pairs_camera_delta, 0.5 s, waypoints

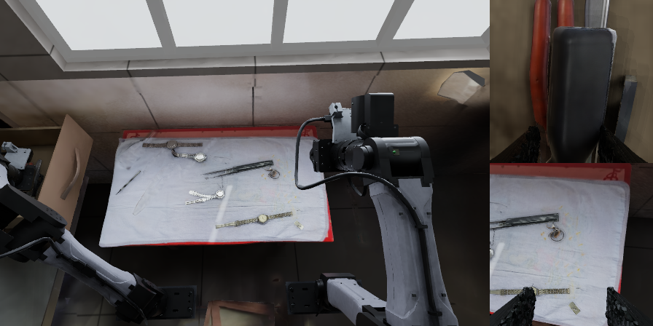R 180 -19 617, -17 -4 99, 99 -4 16, 49. L -694 65 830, -39 26 88, 92 7 38, 42. Camera 821, -2 -45 -89

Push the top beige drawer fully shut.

R: position x=+0 y=+0 z=+0 rotation rx=-0.1 ry=+0.0 rz=-0.1 grip=+1 | L: position x=+32 y=-58 z=-115 rotation rx=+0.2 ry=-2.4 rz=+0.7 grip=-1
